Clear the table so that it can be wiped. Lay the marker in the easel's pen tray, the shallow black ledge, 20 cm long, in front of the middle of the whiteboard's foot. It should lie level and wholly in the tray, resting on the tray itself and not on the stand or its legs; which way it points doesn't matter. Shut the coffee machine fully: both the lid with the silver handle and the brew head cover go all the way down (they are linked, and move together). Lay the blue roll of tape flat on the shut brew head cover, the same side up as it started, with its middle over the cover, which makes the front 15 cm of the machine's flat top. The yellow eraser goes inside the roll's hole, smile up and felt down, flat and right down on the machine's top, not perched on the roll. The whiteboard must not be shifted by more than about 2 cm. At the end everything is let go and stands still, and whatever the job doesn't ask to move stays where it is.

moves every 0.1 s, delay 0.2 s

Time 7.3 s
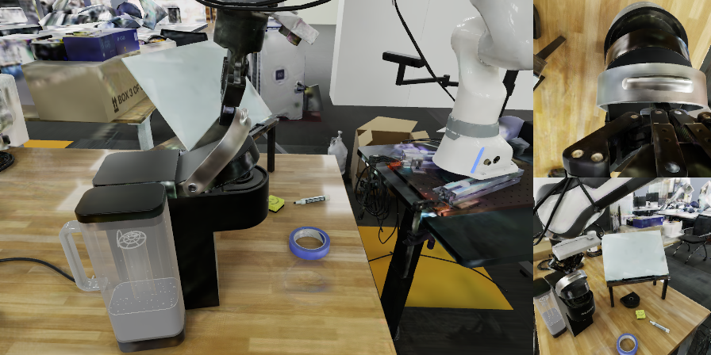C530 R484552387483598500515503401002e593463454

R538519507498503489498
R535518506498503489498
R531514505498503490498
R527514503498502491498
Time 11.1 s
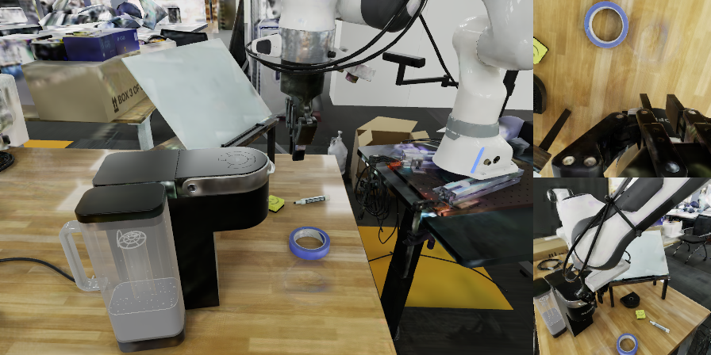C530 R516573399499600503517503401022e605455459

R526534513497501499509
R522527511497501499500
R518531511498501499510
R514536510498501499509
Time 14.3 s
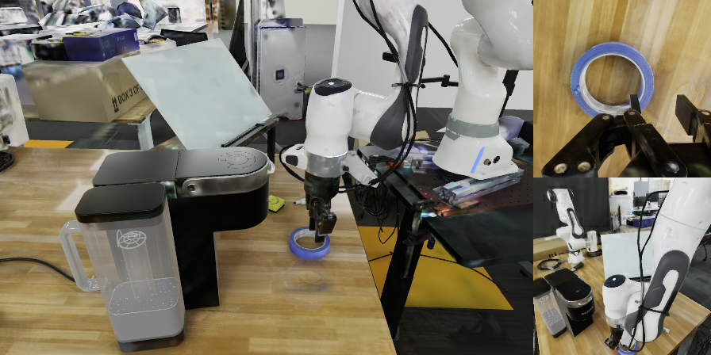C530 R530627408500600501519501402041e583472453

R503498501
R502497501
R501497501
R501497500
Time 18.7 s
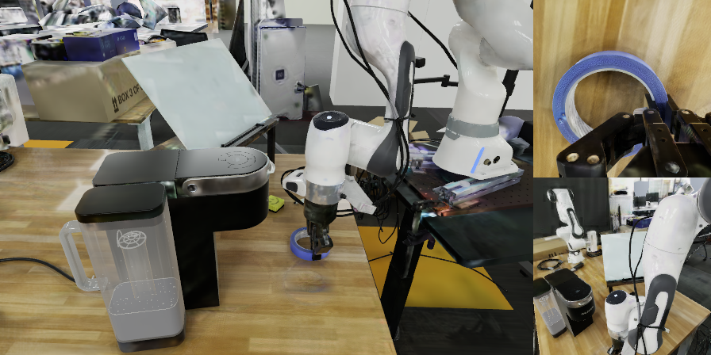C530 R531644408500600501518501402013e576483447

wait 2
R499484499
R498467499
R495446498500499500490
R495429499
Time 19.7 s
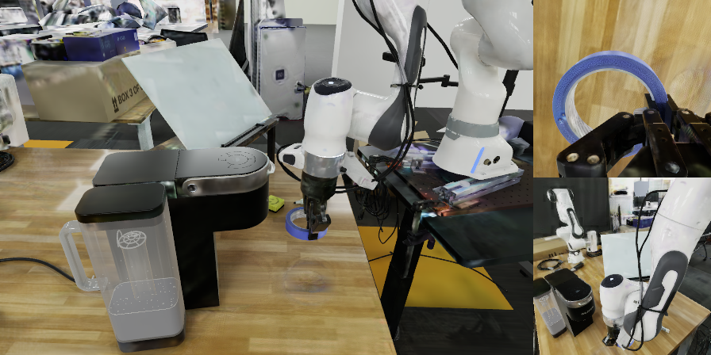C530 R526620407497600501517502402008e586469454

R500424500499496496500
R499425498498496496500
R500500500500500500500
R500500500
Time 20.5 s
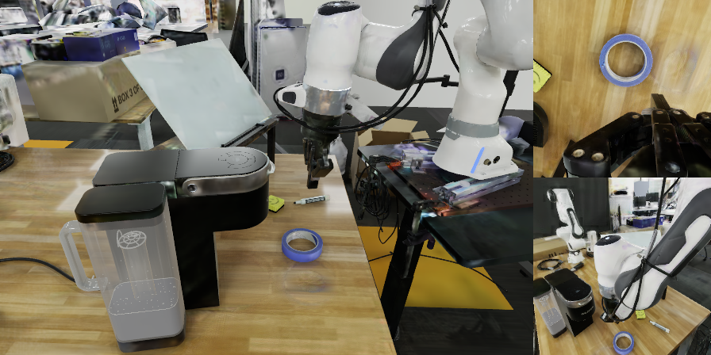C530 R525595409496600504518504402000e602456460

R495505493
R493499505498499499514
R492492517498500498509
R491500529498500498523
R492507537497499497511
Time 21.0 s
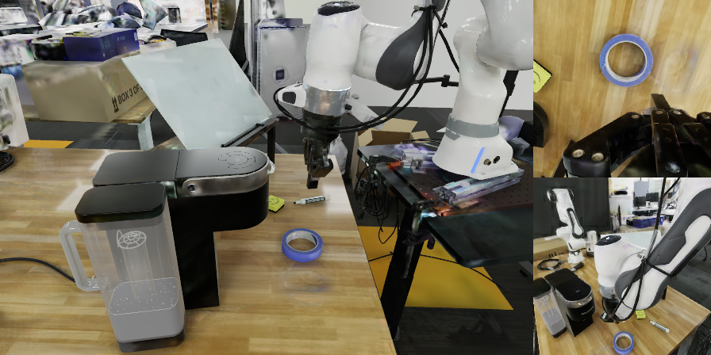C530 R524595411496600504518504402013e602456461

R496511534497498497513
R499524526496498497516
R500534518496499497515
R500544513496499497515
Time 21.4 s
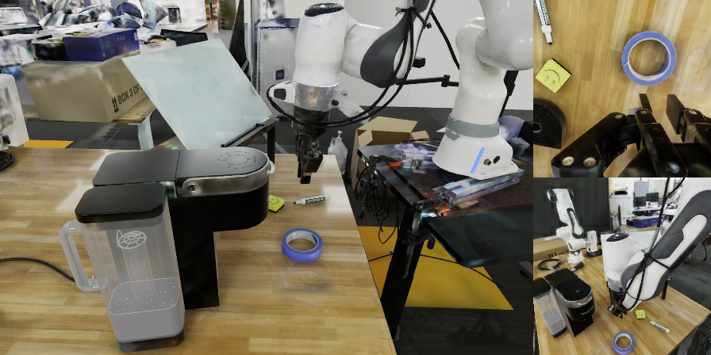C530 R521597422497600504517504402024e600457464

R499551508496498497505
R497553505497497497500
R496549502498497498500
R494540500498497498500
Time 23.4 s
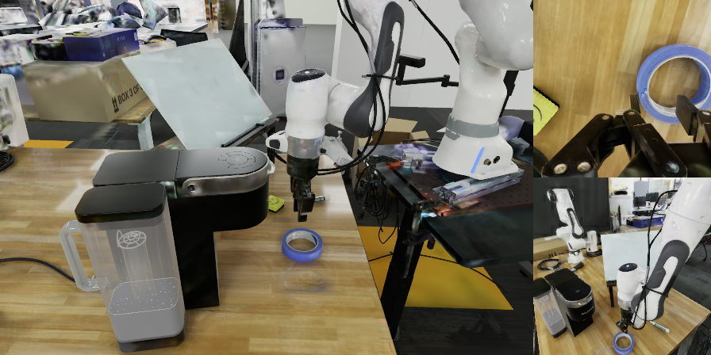C530 R521627427501600499518499402042e581472463

R497504498
R498503499
R499501500
hold
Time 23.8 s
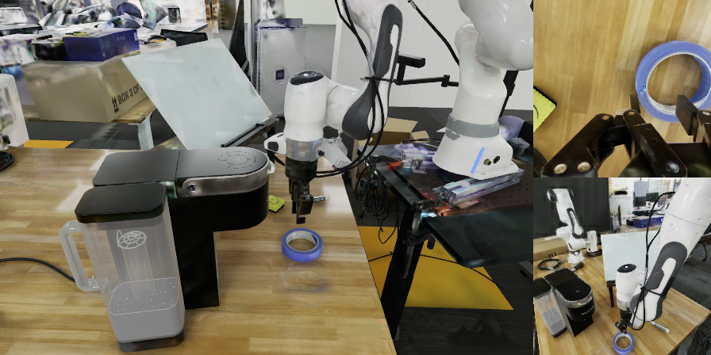C530 R520629426501600499518499402042e580472463

R501498501
R501498501
R501498501
R501498501
R501498501
R501498501
R501498501
R503510504
R505519506
R506527506
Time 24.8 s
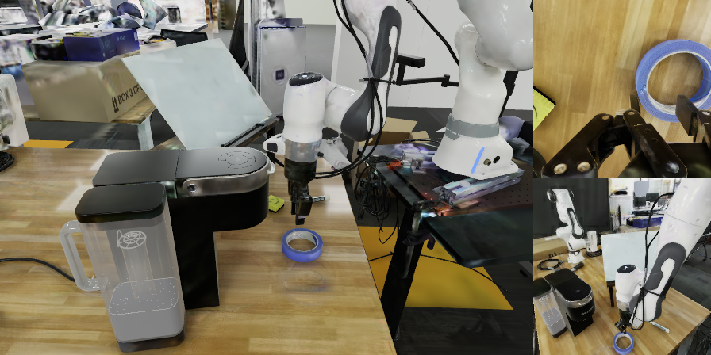C530 R520629427501600499518499402042e579474462

R506524503
R505524500
R502521498
R500519497
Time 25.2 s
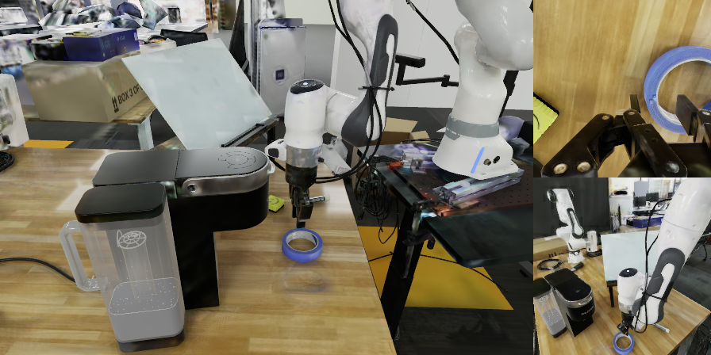C530 R522635429501600500518499402042e577476462

R498518497
R497517497
R497516497
R497516497
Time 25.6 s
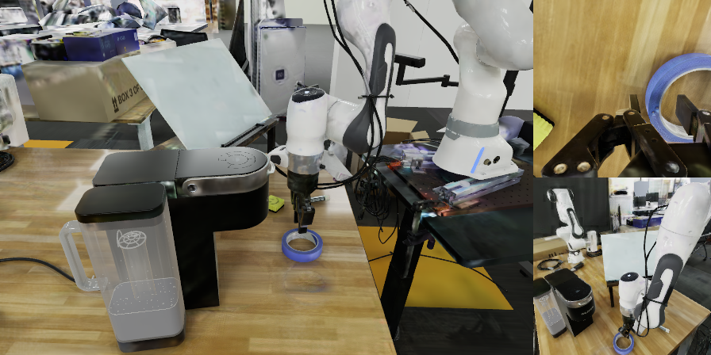C530 R523639429501600500518499402042e575479461

R497516497
R497514497
R497511497
R497508497
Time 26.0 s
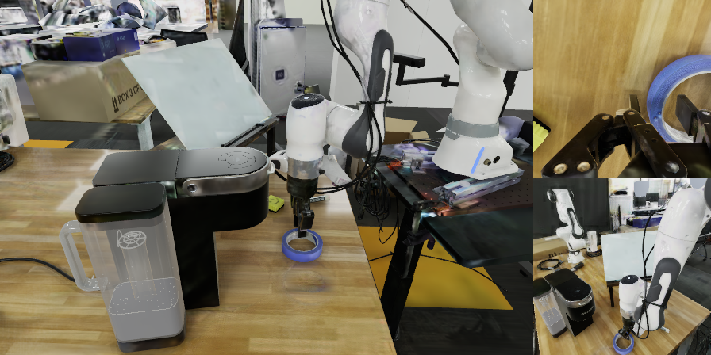C530 R523641429501600499518499402042e574481460

R497506498
R497505498
R498505498
R499504498
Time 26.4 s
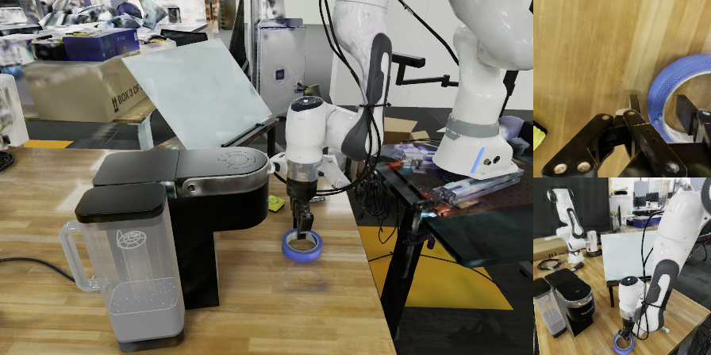C530 R522643429501600499518499402042e573482460

R500503499
hold
hold
hold
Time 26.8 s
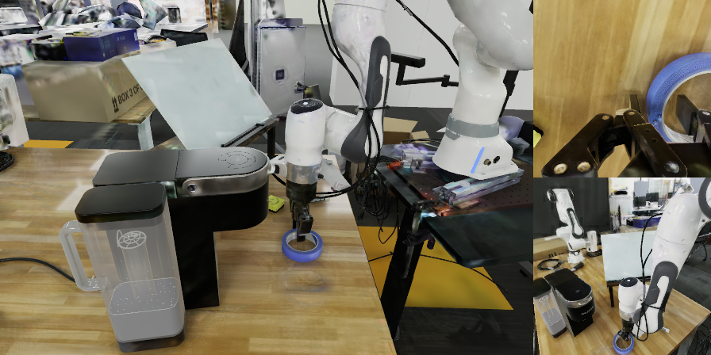C530 R522644428501600499518499402042e572483459

hold
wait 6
R500498500500500500460
R500498500500500500460
R500498500500500500460
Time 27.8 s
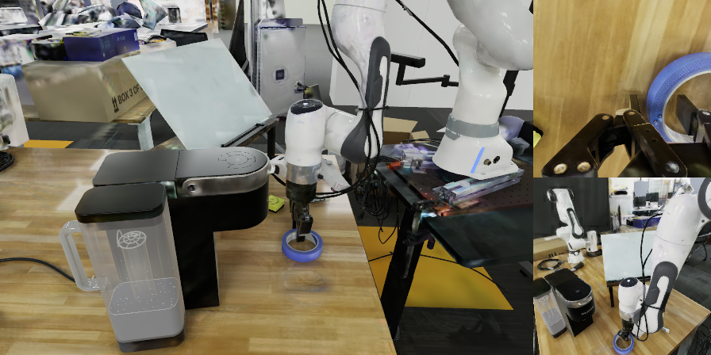C530 R522644428501600499518499402041e572483459

R500498500500500500475
R500498500500500500486
R500498500500500500486
R500498500500500500486
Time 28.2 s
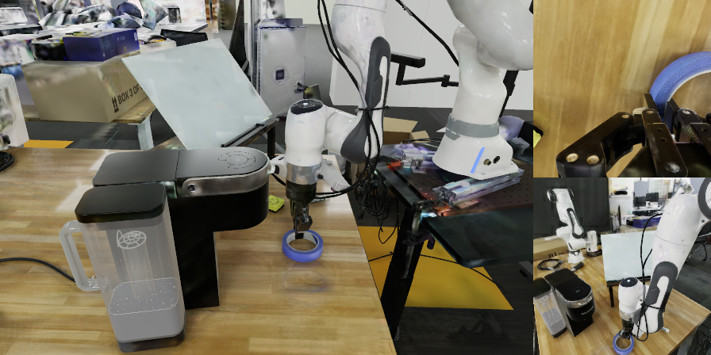C530 R522644428501600499518499402014e572483459

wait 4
R499482500
R498466499
R496446498
R496430498500499498490
R497421501
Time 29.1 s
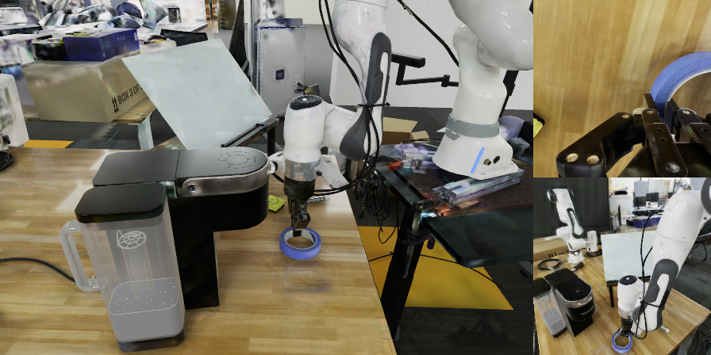C530 R519638427499600499518499402014e576479461

R500418503499498498490
R503419505499497497490
R506422505499497497490
R507423505498497497490
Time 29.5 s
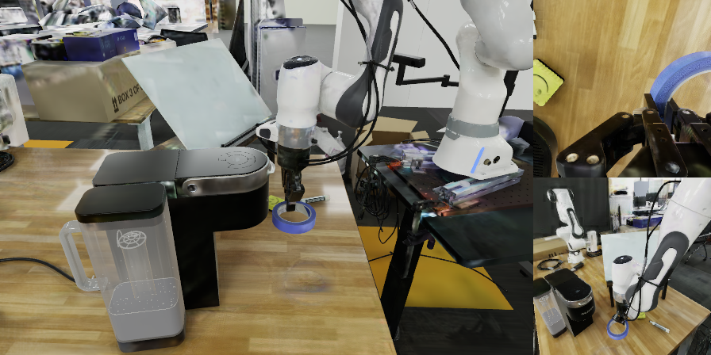C530 R514614426498600500519500402014e586466465

R507424504498496497490
R506424503498496497490
R504425502498496498490
R497426495497496498490
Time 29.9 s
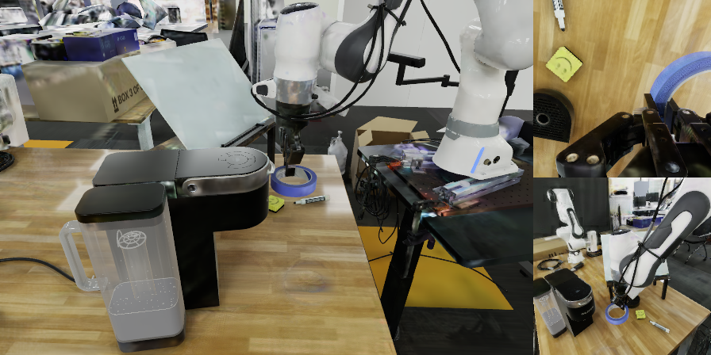C530 R514591428499600501520501402014e601456467

R490426488496496498490
R477435475496496497490
R466445465495496497490
R461465458494496496490
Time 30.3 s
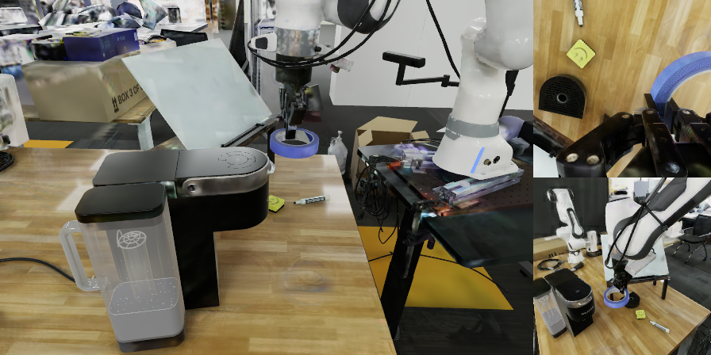C530 R511568428498600504521504402014e611451466

R458483456494496495490
R457498455495497495490
R465507465496498495490
R464512466497498496490
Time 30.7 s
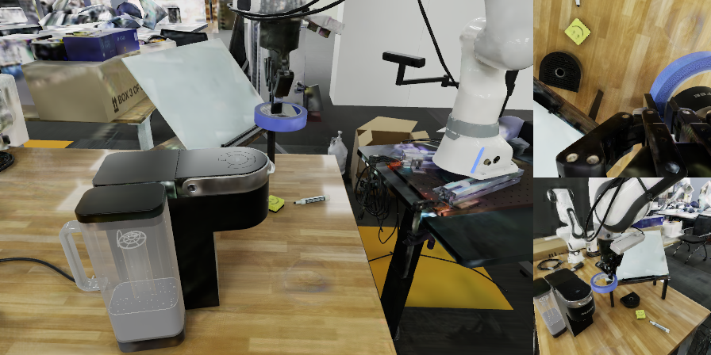C530 R502555418497600501524502403014e608453465

R462513466498498496490
R459512463498498497490
R466510469498499497490
R468513471498499497490
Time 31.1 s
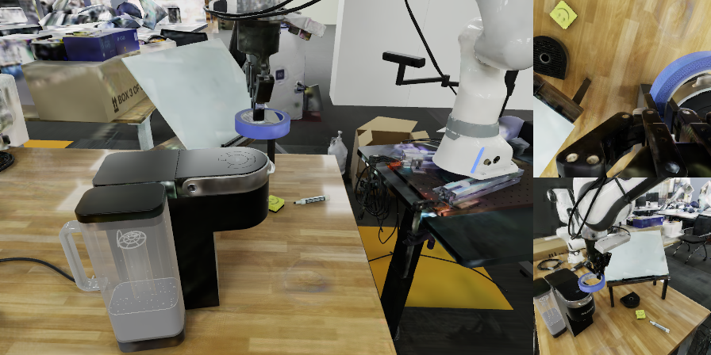C530 R493557410498600500525501403014e597458464

R470514475499499497490
R472514477499499497490
R474514479499499497490
R478513482499499497490
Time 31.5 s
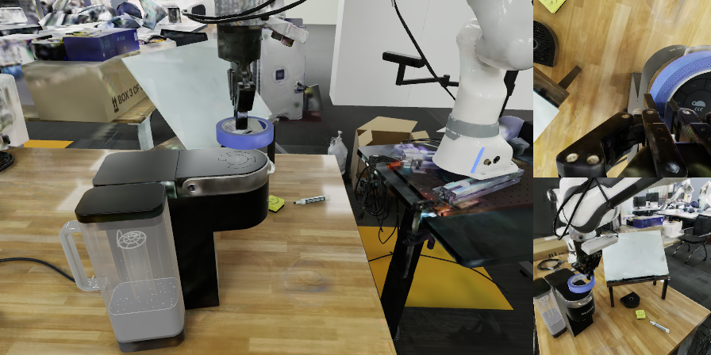C530 R486559403499600500526500403014e589464461

R483515487499499497490
R488515491
R491516494
R493516495
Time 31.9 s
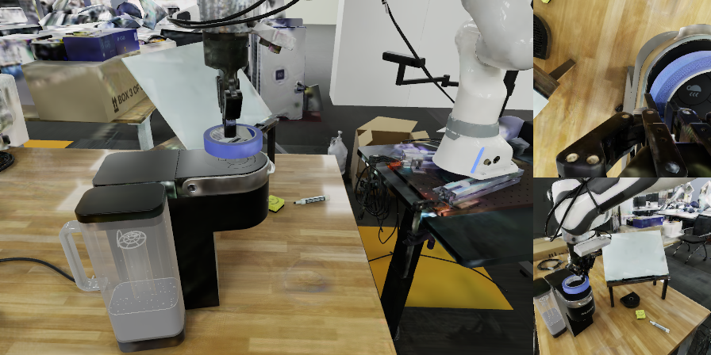C530 R482561400499600500526500404014e584469459

R494516496
R494517495
R494514495
R493512494
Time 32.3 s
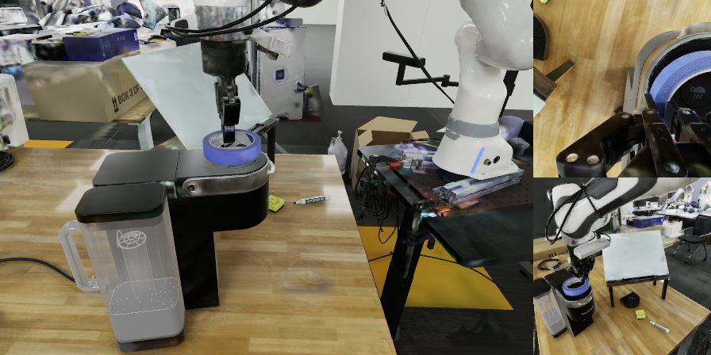C530 R482564400501600500526500404014e583470459

R493510494
R493509494
R492508494
R492508495
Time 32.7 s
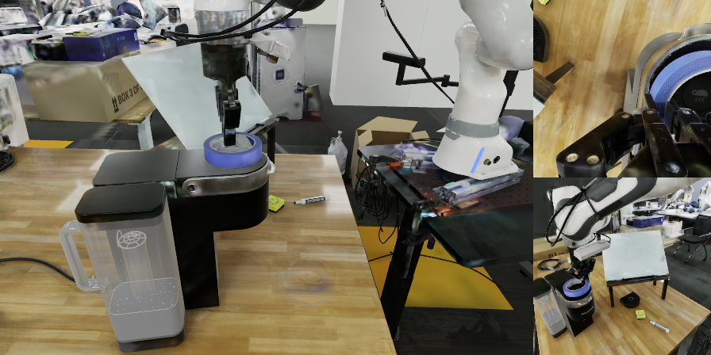C530 R482565400501600500526500404014e582471459

R493508495
R494506496
R496503497
R498501498
hold
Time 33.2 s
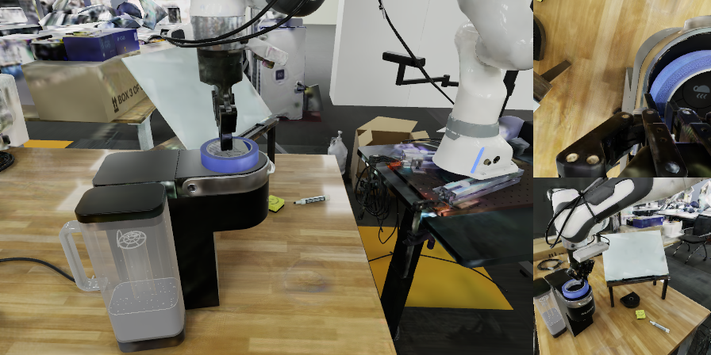C530 R480567399501600499526499403014e581472458

hold
R502501501
R502501501
R502501501
R502501501
R502501501
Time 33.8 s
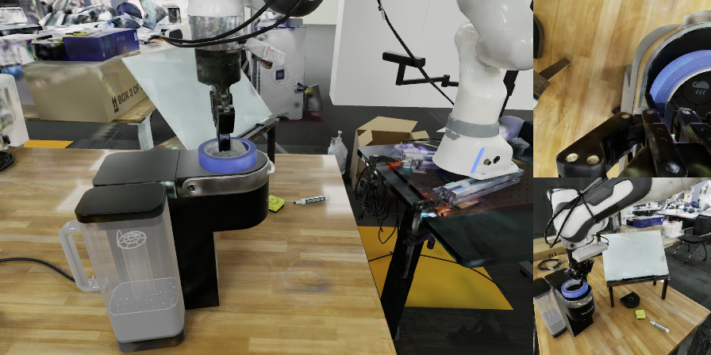C530 R480567398501600499526499404014e581473458

R502501501
R502501501
R502501501500500500528
R502501501500501500528
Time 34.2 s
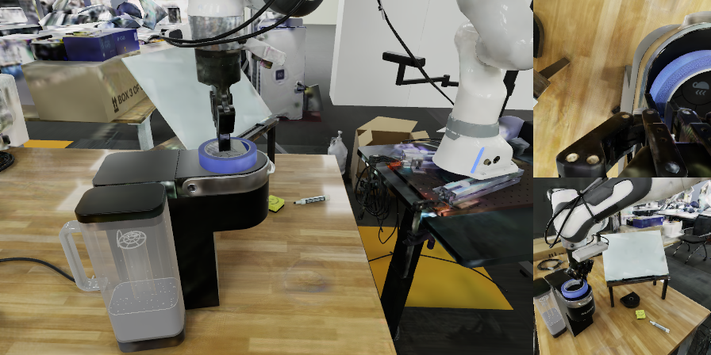C530 R480567398501600499527499404014e581473458

R502501501500501500528
R502500500500501500518
R501497500499500500505
R500496499
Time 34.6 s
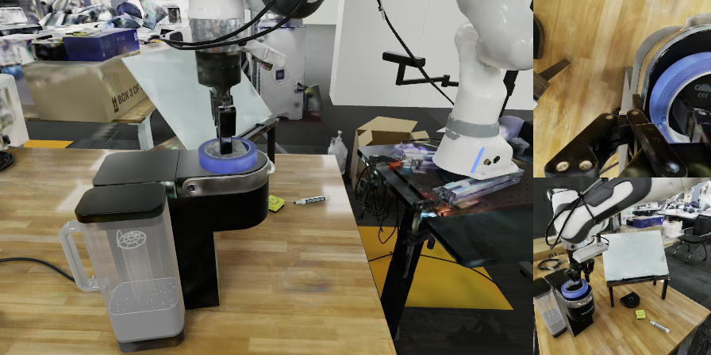C530 R480568399502600499527499404042e580473458

R500496499
R500496499
R501496499
R501497500
R501497500
R502497500
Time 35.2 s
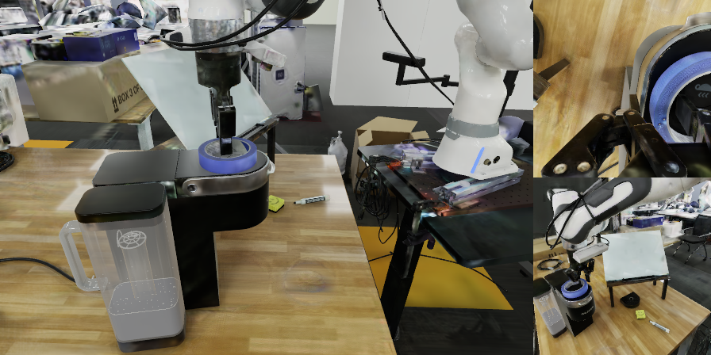C530 R480568399501600499527499404042e580473458

R502480500
R502464500
R508458506
R515459512
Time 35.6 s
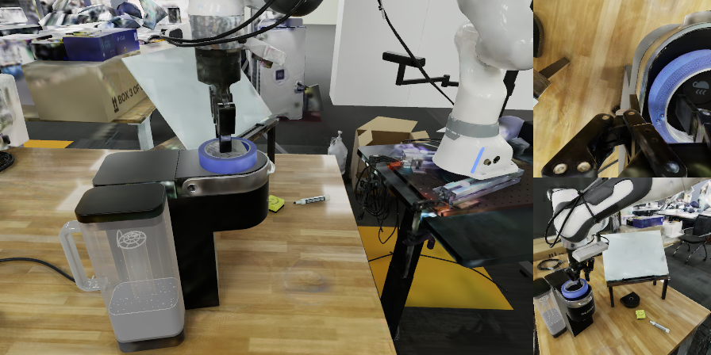C530 R480564398500600498527498404042e582471459

R526471522
R534483530
R541492536
R534497529
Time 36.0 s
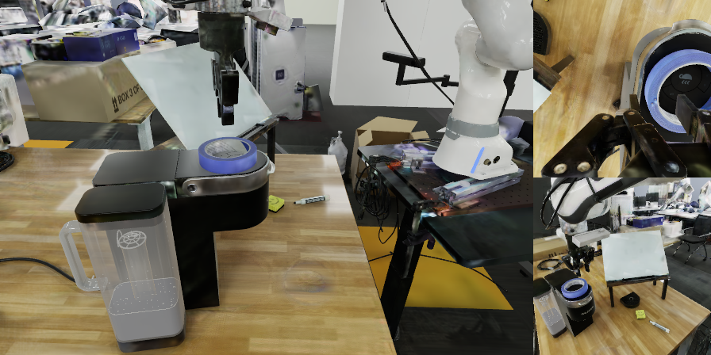C530 R483552402500600497527498404042e588466460

R534502529
R536505529
R539508532
R531506526
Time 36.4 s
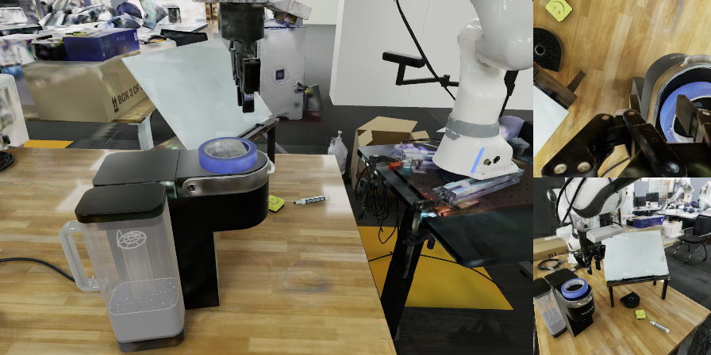C530 R492551411502600498527498404042e596459464

R531510527
R532514527
R534519529
R528516524
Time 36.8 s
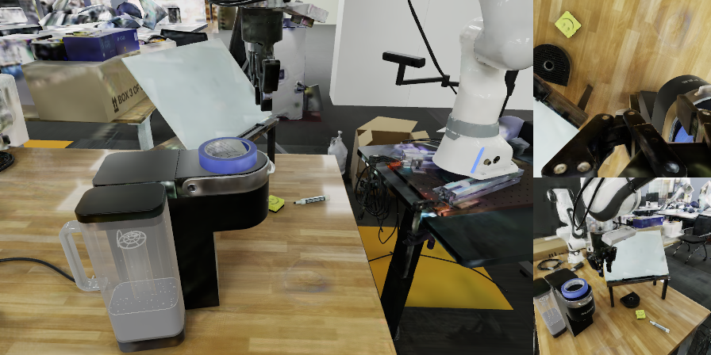C530 R500554419502600498527498404042e605454466

R526519524501499501506
R526523524501499501506
R527528525500499501505
R521522520
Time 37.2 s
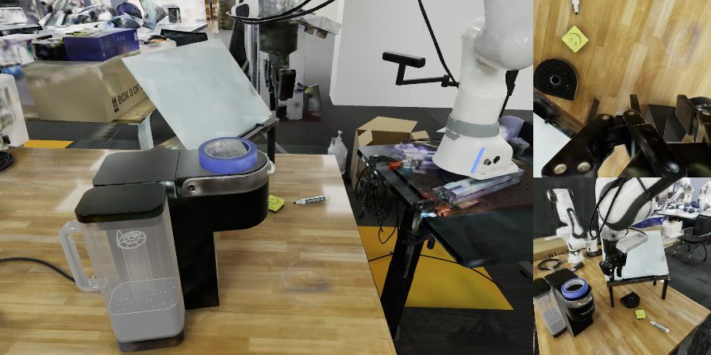C530 R507560426502600499527498404047e611451467

R520524521
R519527521
R521532522
R517525517
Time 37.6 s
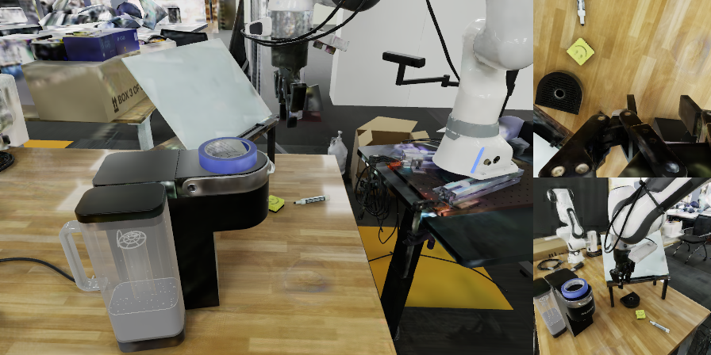C530 R513569432502600499527498404047e613450467

R517527517
R516528517
R517534519
R513527515
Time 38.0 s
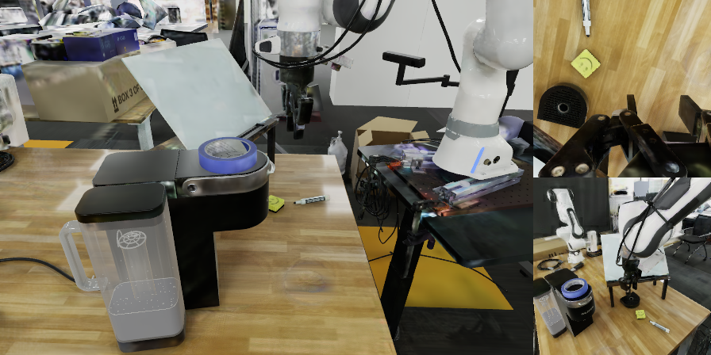C530 R517578438502600499527498404047e614450468

R513530515
R511533516
R512540518
R508534514
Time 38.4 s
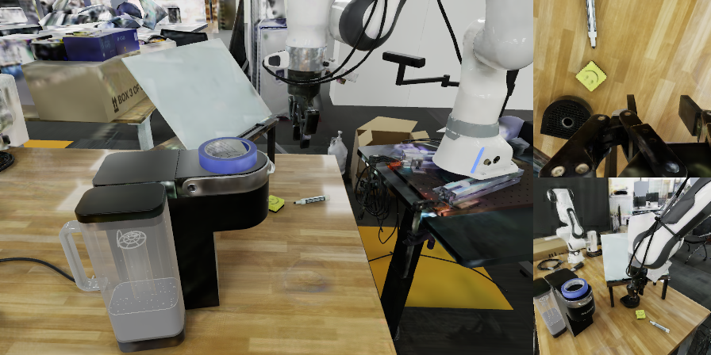C530 R522586443501600498526498403047e613451469

R509537515501497500500
R508539517501496500500
R510543520502496500500
R508535516501497500500
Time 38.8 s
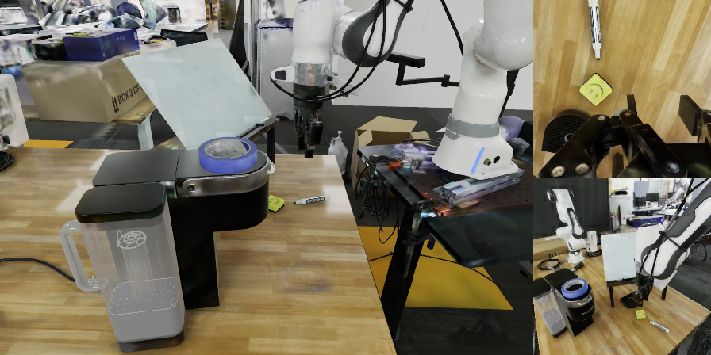C530 R525595448501600497525497403047e609452471

R509536517501497499500
R510537518501497500500
R512541522501496500500
R510534516501496500500
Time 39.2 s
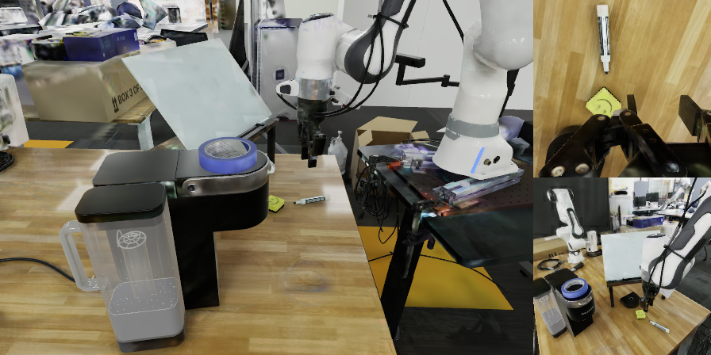C530 R528605454501600498526498403047e604454473

R512535517501496499500
R512534518501496499500
R513534519501497500500
R513532517501497500500
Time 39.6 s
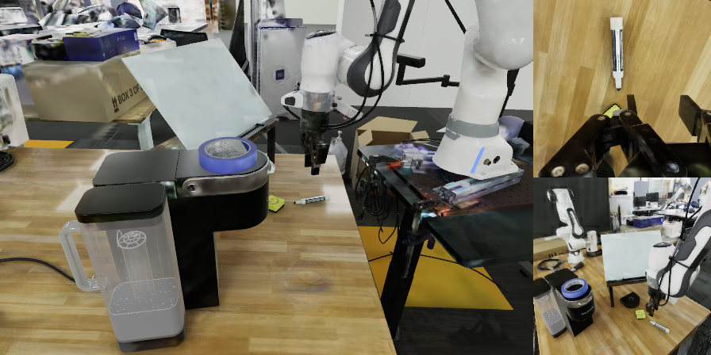C530 R532614461501600498526498404047e599457475

R512529514500497500500
R510524509500497500500
R508520506500496500500
R507517505500496500500
